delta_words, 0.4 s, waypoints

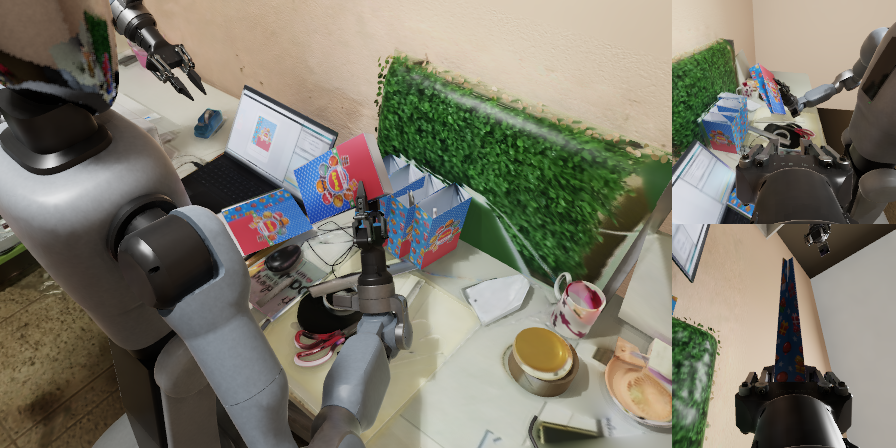R 57 640 723, -9 -71 70, -47 -59 -66, 45. L -296 552 921, 65 50 -57, -63 -6 -77, 32. Camera 957, 0 72 70, 100 0 0

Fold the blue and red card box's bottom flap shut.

R right 57 down 9 near 26 tipaway 1 cw 3 tipleft 29 close 4 L up 1 away 1 tipaway 0 open 1
